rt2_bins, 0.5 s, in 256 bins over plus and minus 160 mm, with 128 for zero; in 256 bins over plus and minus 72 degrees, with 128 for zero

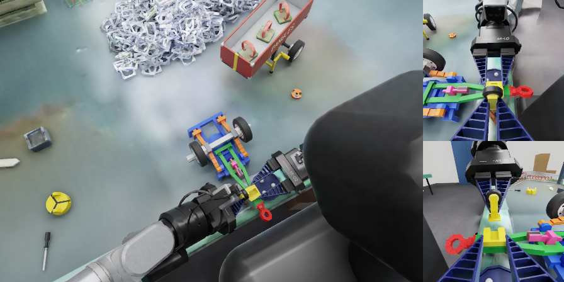R 195 -41 71, -4 100 -8, 100 4 0, 36. L 194 6 104, 4 -87 -48, -100 -4 -1, 12. Camera 92 151 918, 31 -17 -94, -48 -88 0

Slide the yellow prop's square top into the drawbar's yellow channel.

0 128 128 128 128 128 128 255 128 128 119 127 127 127 255
